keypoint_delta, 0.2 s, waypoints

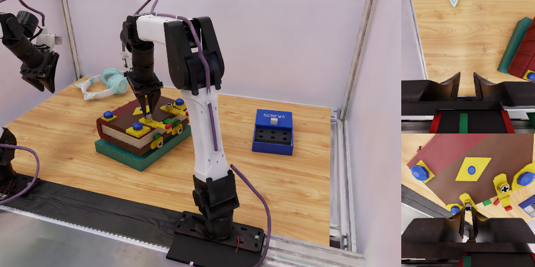R -154 461 894, -11 96 25, 90 -1 44, 16. L -479 442 1012, 18 82 55, 95 0 -31, 35. Camera 623, 0 52 86, 100 0 0

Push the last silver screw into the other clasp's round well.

R497502499514499508485499494 L500500500505500499496500501
